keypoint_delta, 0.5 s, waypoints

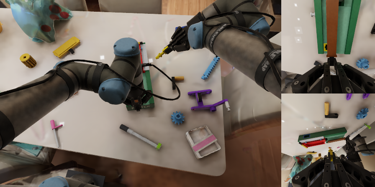R 66 552 488, -76 64 -16, 5 -18 -98, 11. L -70 682 297, 2 99 -16, 99 0 12, 17. Camera 758, -7 88 46, 100 8 0

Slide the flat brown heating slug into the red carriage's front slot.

R500500500501498490500502510 L511507505483499498516499504
